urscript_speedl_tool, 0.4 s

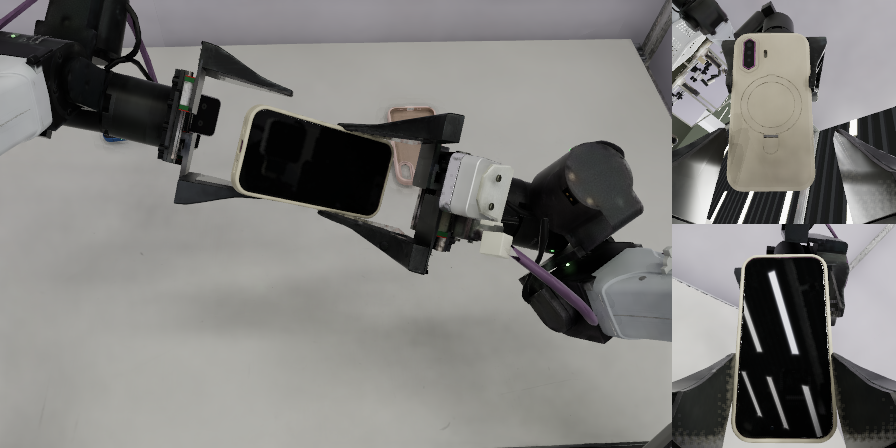R 14 425 359, -97 -23 8, 22 -64 74, 75. L -55 414 384, 97 25 -7, 22 -66 72, 88. Camera 707, 1 81 58, 100 -2 0

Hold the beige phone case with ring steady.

speedl(in_tool([-0.051, -0.028, -0.041, -0.32, -0.27, 0.45]), a=5) # right
rq_move(76) # right
speedl(in_tool([0.022, -0.001, -0.075, 0.05, 0.14, 0.15]), a=5) # left
rq_move(120) # left
